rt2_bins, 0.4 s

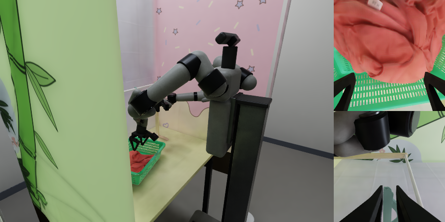R 440 61 354, 13 99 1, -3 0 100, 16. L 412 163 136, 9 19 -98, -25 96 16, 89. Camera -285 817 703, 56 -75 -34, -80 -60 0

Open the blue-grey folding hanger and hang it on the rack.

0 128 128 128 128 128 130 136 128 128 128 128 128 128 0
